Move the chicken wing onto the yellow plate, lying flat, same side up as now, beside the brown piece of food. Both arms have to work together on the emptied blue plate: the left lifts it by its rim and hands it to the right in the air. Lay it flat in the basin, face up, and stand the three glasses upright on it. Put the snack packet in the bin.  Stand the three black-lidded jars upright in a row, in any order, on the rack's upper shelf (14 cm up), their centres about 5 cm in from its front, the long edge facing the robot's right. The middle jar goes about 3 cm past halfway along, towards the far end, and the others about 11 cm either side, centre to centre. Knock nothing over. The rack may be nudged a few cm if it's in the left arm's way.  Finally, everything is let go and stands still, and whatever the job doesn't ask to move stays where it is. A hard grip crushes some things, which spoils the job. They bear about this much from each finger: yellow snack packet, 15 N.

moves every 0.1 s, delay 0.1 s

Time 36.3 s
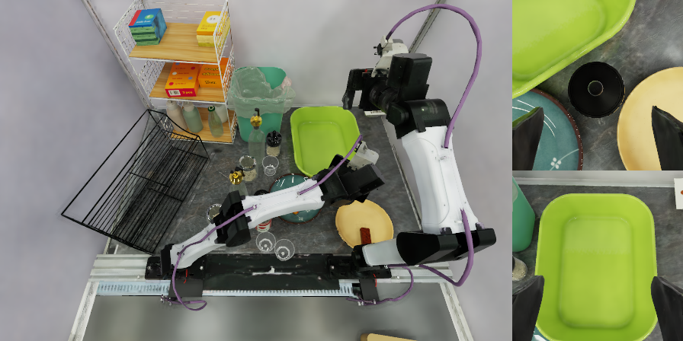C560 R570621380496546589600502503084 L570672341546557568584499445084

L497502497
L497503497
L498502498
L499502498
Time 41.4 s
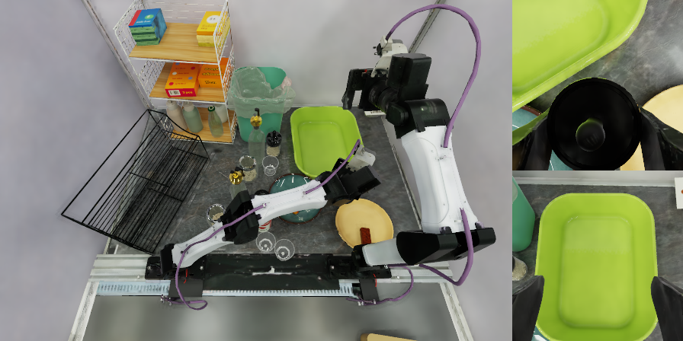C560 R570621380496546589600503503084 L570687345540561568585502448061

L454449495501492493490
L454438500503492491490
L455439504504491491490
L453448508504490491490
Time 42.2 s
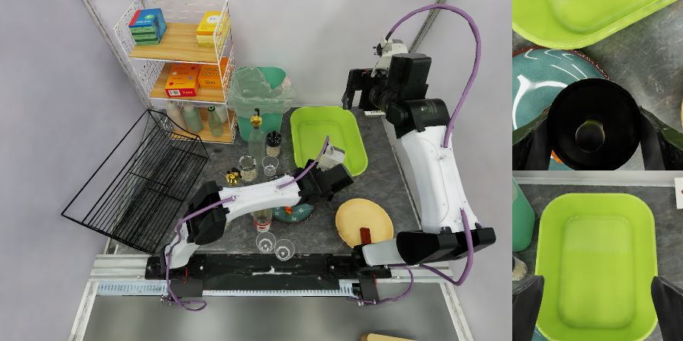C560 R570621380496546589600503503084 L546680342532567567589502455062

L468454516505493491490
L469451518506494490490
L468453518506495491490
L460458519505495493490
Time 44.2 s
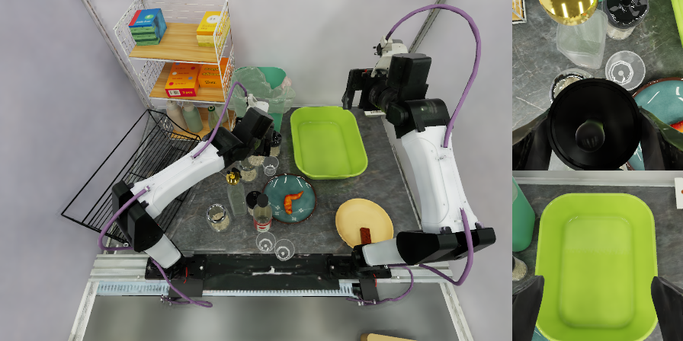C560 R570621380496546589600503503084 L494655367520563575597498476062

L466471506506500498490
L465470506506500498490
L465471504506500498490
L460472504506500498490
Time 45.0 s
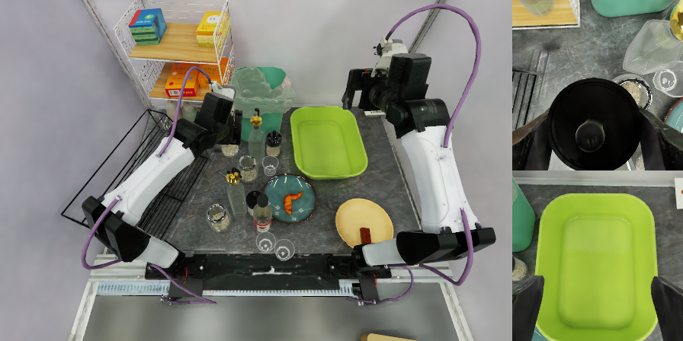C560 R570621380496546589600503503084 L472648373514562577599499483062

L466476502507500499490
L466475502507500499490
L467476501507501499490
L461476502507501499490
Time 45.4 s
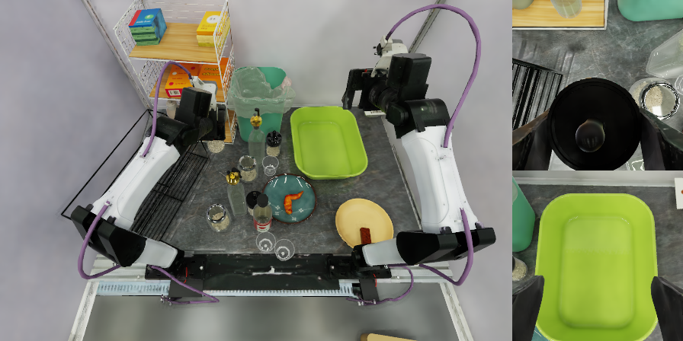C560 R570621380496546589600503503084 L460645375512562578599498487062

L467477502507500499490
L468476501508501500490
L468476501508501500490
L463474503509501499490
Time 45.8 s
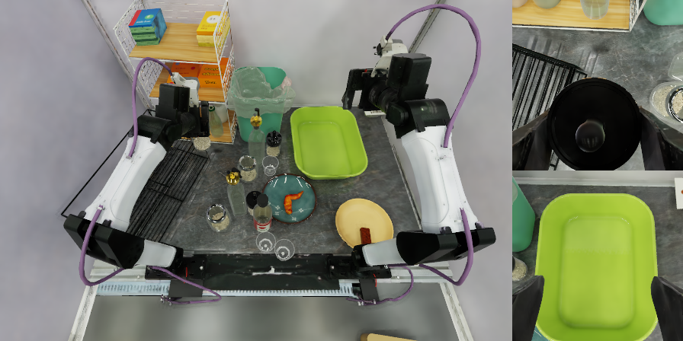C560 R570621380496546589600503503084 L449644376508562578600499491062

L468474503509500500490
L469473503510501500490
L470472503510502500490
L471471504510502500490
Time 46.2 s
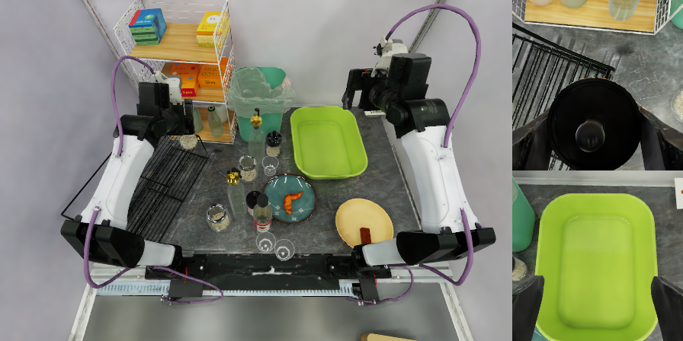C560 R570621380496546589600503503084 L436644378505562578600498495062

L465471505511500501490
L469471506512500501490
L478474506512502501490
L485477507512502501490
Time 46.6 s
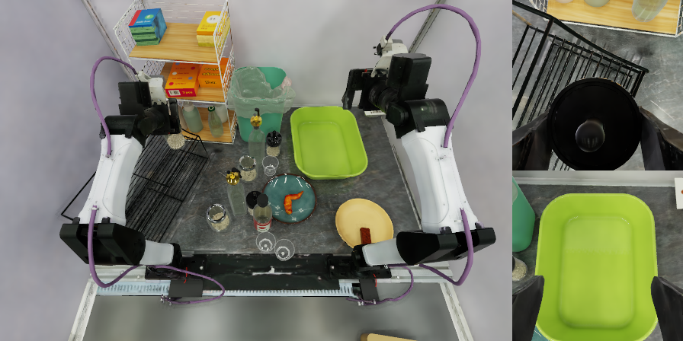C560 R570621380496546589600503503084 L424644378500562578600498501062

L497484507512503501490
L505492507512504501490
L510501505512504501490
L511503505512503501490
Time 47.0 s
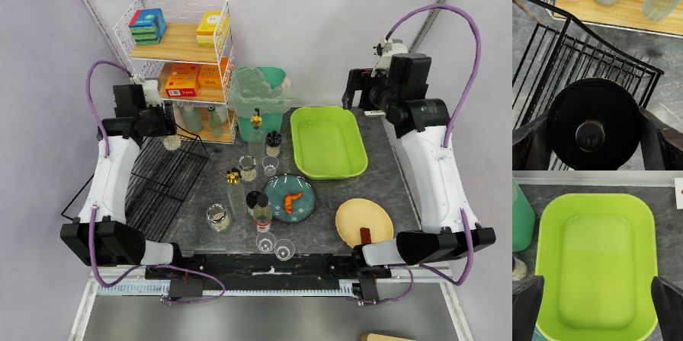C560 R570621380496546589600503503084 L422648378500563578600498502062

L513499506514503501490
L513493509515502501490
L509485510516501501490
L506485509514500501490
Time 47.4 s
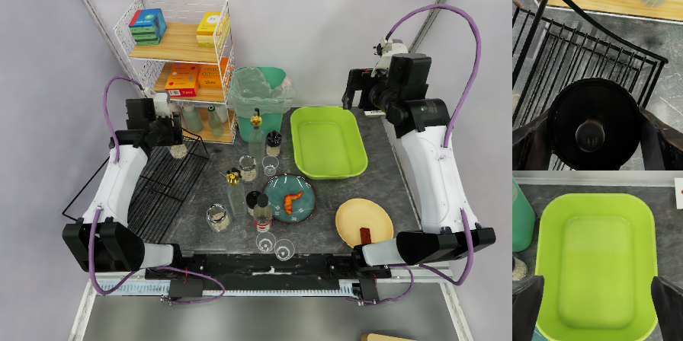C560 R570621380496546589600503503084 L425657377502563577600499499062

L504485508513500500490
L505488506511500500490
L505491504509500499490
L505493502506500499490
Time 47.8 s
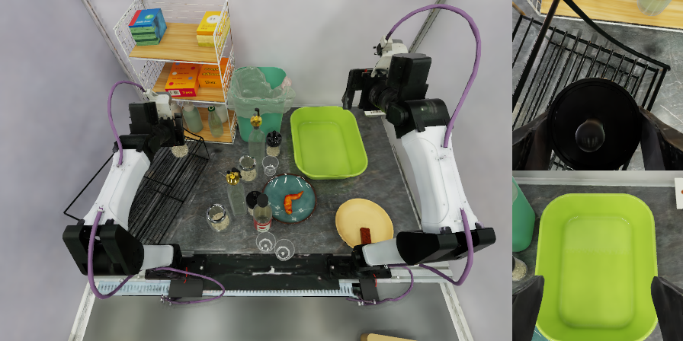C560 R570621380496546589600503503084 L426657378501560580600500499062

L504494501505501499490
L504497499503501499490
L504500498502501499490
L504501498
L504501498
L504501498
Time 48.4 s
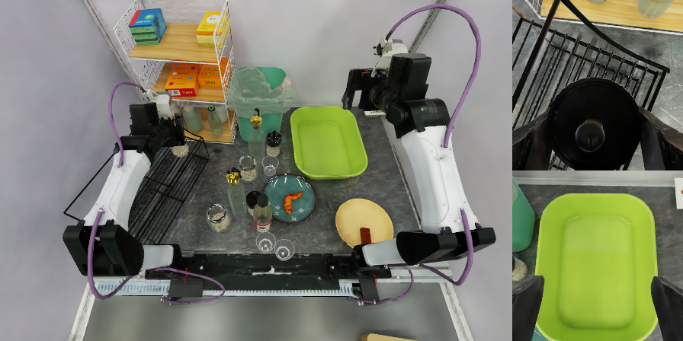C560 R570621380496546589600503503084 L426657379501559581600500499062

L504501498
L504501497
L504501497
L504501498
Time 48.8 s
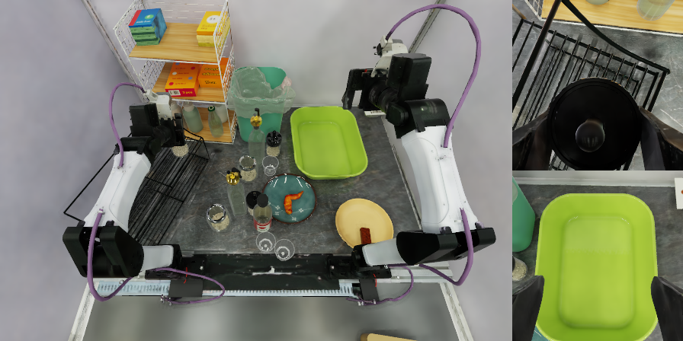C560 R570621380496546589600503503084 L426657378501558582600500499062

L503501498
L503501498
L503501499
L503501499
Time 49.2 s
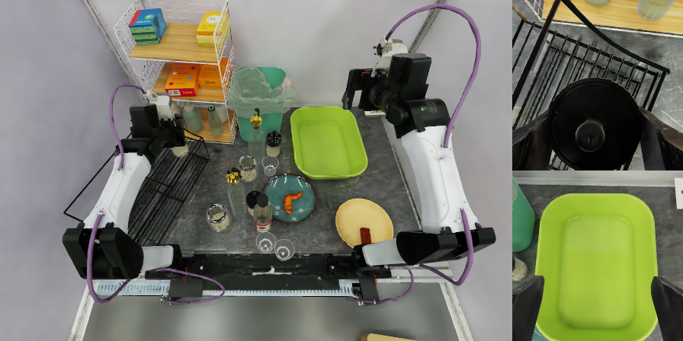C560 R570621380496546589600503503084 L426657378501557582600500499062

L502501499
L502501499
L501501499
L501501499
L501501499
L501501499
L501501499
L501501499
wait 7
R495508494497500502495 L500495502501500500490
R490516488494499503495 L500489504503500500490
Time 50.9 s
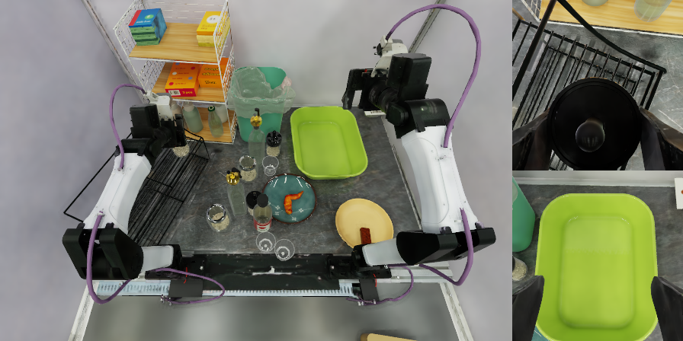C560 R570621380496546589600503503082 L427657378502557582600499499062

R484527481490500504494 L500489504503500500522
R480539473485501504494 L500490504503500500523
R479544469483502503494 L500490504503500500521
R482546467482504501494 L497482502505499502500
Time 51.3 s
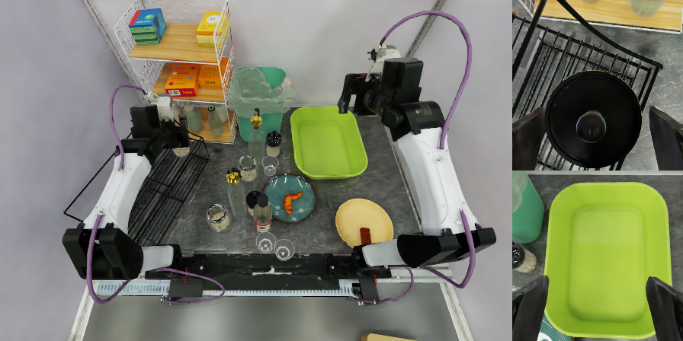C560 R565625377493551586600507504075 L427658377504558581600497497081

R485547466482506499494 L495475499506498503500
R485548464482507498494 L495470496506498503500
R492538471486506498494 L494468498508498503500
R494538470485507498494 L494463497509498503500
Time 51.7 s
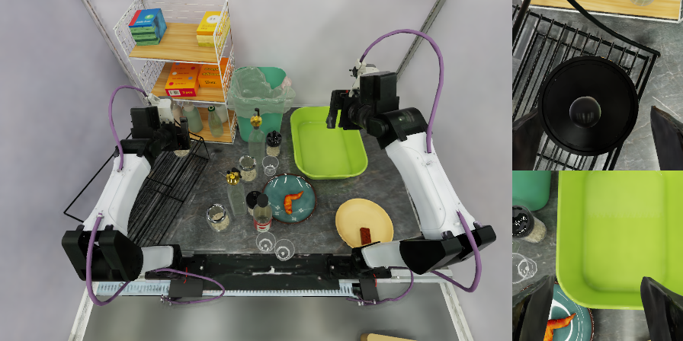C560 R557636370493562578600508502067 L428658375505561579600497497082

R494538470485507498494 L494461495509498503500
R490544465483507498495 L494459493509498503500
R493538469485505498500 L494462496509498503500
R495538469485506498500 L495467492508500504500
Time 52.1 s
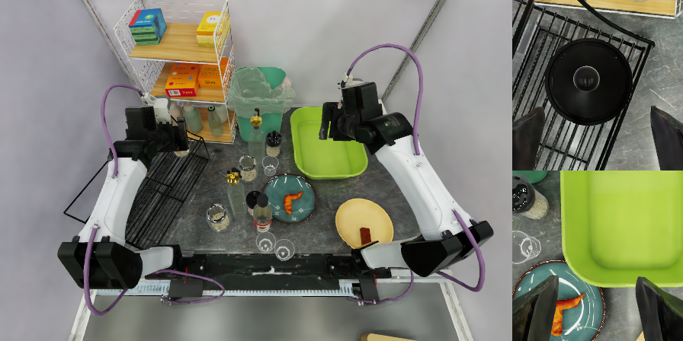C560 R551645364494571570600509499059 L428653370505560580600496497082

R495538468485507498500 L496473488507502504500
R491544465483507498500 L496476483507504505500
R494537469485505497500 L495477489508503505500
R495538469485506497500 L498480492507504506500
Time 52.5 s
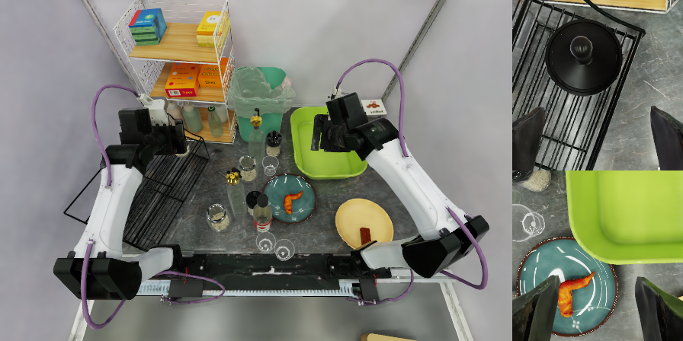C560 R546653358494578563599511496059 L429648365508558581600495494082

R495541469484507496500 L500486494505505507500
R491549464481506495500 L503490494504506507500
R496542470483505494500 L502489497504506507500
R497543470483506494500 L509485498505507507500
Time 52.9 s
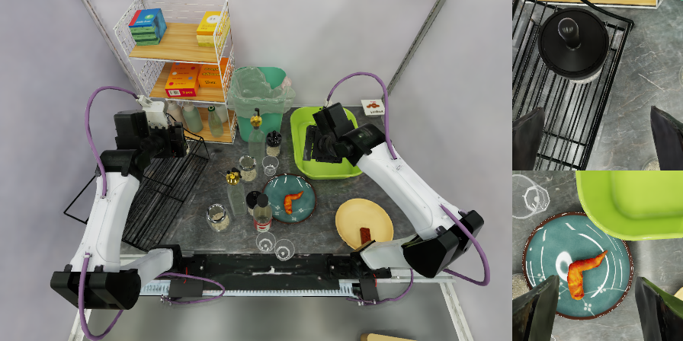C560 R540660352494583555599512492059 L432647361512558581599496488082

R497544469483506494500 L514482499506509507500
R492549463481506494500 L521478499506511507500
R497542469484505493500 L513476502508507507500
R497542469483505494500 L510472504509506507500
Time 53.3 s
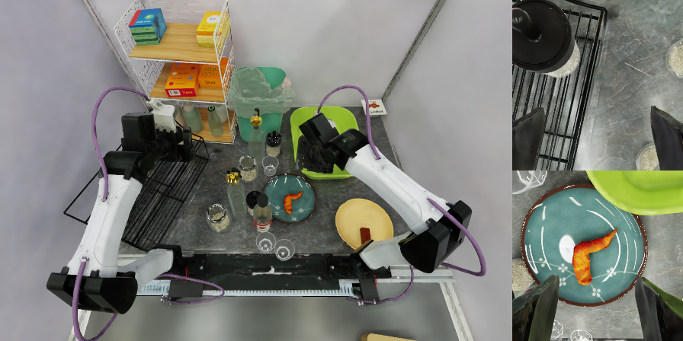C560 R536668347495588547599511488059 L438648359519560578598497479082

R497542467483505495500 L509471505510505506500
R493547462480504496500 L511470504510506506500
R496540466482503496500 L506472506510503506500
R495540466482503496500 L503474507510502506500
